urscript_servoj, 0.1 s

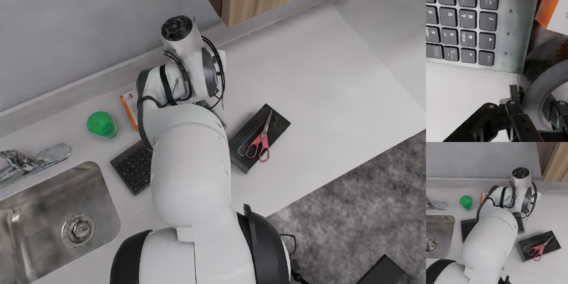R joints -18 43 -6 -79 -8 130 58, 699 -318 34, 5 -20 -98, 97 26 0, 25. Camera 302 -132 776, 28 -15 -95, -48 -88 0
servoj([-0.3135, 0.7528, -0.0971, -1.3857, -0.1361, 2.2769, 1.0123])
rq_move(179)

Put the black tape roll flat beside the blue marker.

rq_move(254)
